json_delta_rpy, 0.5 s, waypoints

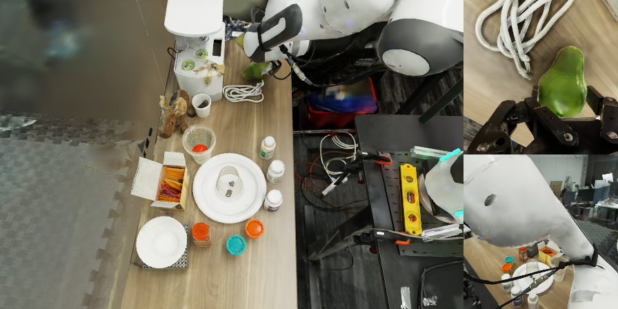R 523 -450 35, 15 -15 -98, 67 -71 21, 61. Camera 571 318 854, 3 -45 -89, -100 -7 0

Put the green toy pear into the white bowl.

{"arm": {"position": {"x": -5.5, "y": 11.8, "z": 54.1}, "rotation": {"roll": 0.2, "pitch": 0.6, "yaw": 0.4}, "grip": 0.26}}
